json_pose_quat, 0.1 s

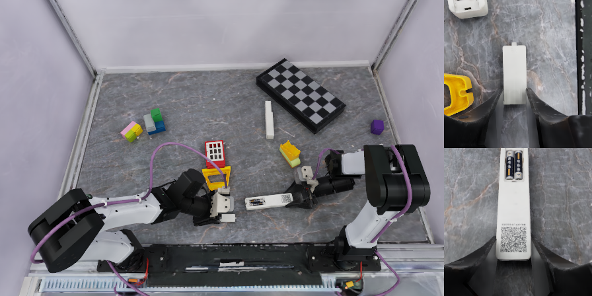R 180 -162 18, -10 93 -37, 99 10 0, 36. L 123 54 22, -2 -74 -67, -100 3 0, 23. Camera -164 13 955, 49 3 -87, 0 -100 -3
{"right": {"position": [0.180, -0.162, 0.018], "rotation": [0.418, -0.555, -0.613, -0.376], "gripper": 0.036}, "left": {"position": [0.123, 0.054, 0.022], "rotation": [0.291, 0.639, -0.654, 0.281], "gripper": 0.023}}

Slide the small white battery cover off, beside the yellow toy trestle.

{"right": {"position": [0.180, -0.164, 0.015], "rotation": [0.415, -0.559, -0.617, -0.367], "gripper": 0.009}, "left": {"position": [0.122, 0.058, 0.018], "rotation": [0.291, 0.635, -0.657, 0.284], "gripper": 0.017}}
